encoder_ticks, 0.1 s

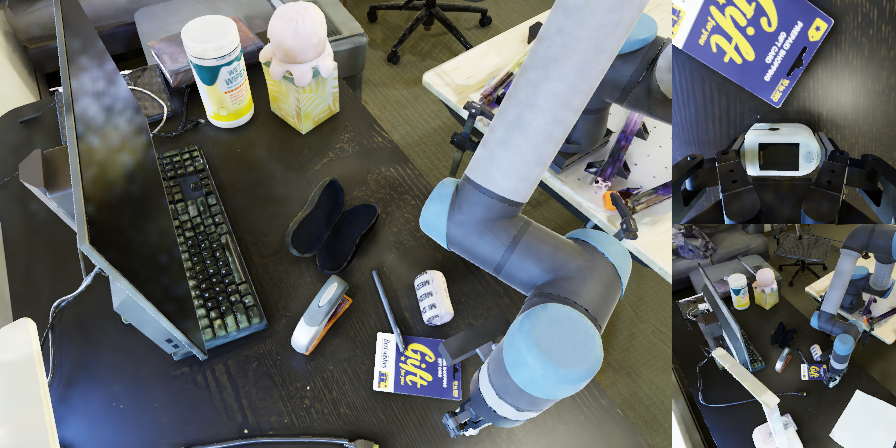R joints -161 -57 108 -141 -90 116, 498 314 30, -1 0 -100, -99 13 1, 57. Camera 737 329 718, -29 -48 -82, -84 54 -2
216,1404,3282,439,1023,3373,57

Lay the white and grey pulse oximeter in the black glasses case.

217,1375,3276,470,1023,3373,17
